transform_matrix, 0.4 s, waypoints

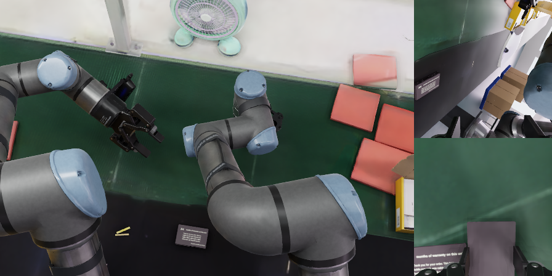R 723 -86 10, 3 -1 -100, -93 37 -4, 51. L 550 126 227, -40 -85 -36, 26 -48 84, 71. Camera 89 -87 1393, 40 7 -91, 17 -98 0
right matrix: -0.372 -0.928 0.034 0.723 -0.928 0.371 -0.012 -0.086 -0.002 -0.036 -0.999 0.010; gripper: 0.051
left matrix: 0.880 0.263 -0.395 0.550 -0.237 -0.477 -0.846 0.126 -0.411 0.839 -0.357 0.227; gripper: 0.071

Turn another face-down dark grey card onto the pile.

right matrix: -0.349 -0.936 0.045 0.718 -0.937 0.350 0.012 -0.085 -0.028 -0.038 -0.999 0.032; gripper: 0.041
left matrix: 0.846 0.332 -0.416 0.546 -0.314 -0.321 -0.894 0.107 -0.430 0.887 -0.168 0.231
